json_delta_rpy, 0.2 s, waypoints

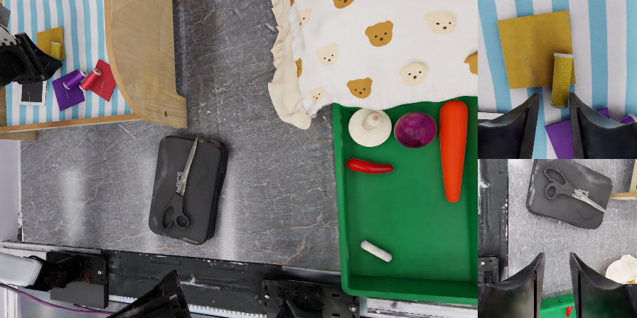R 100 -116 261, 23 60 -77, 92 12 37, 29. L 524 300 111, 64 4 -77, 0 -100 -6, 33. Camera 301 -349 675, -1 29 -96, 1 -96 -29

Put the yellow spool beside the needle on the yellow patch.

{"right": {"position": {"x": 0.3, "y": -0.2, "z": -0.4}, "rotation": {"roll": -0.1, "pitch": -0.4, "yaw": -0.2}, "grip": 0.35}, "left": {"position": {"x": 0.7, "y": 0.0, "z": 17.2}, "rotation": {"roll": 0.0, "pitch": -1.1, "yaw": 0.0}, "grip": 0.40}}
